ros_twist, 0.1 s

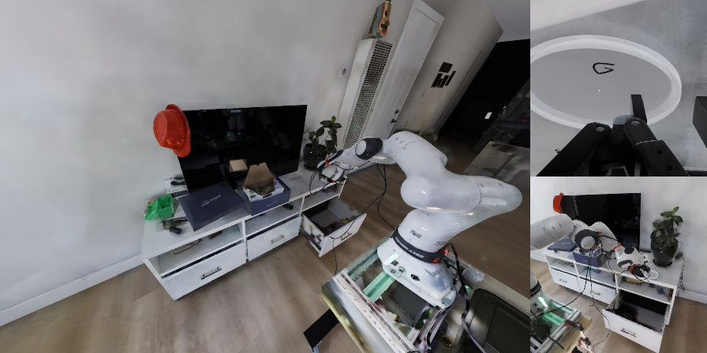R 713 -390 513, 54 -20 -82, 34 94 -1, 40. Camera -24 638 1242, 73 -42 -54, -49 -87 2

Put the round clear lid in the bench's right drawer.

twist: {linear: {x: 0.000, y: 0.000, z: 0.000}, angular: {x: 0.00, y: 0.00, z: 0.00}}
gripper: {position: 0.040}
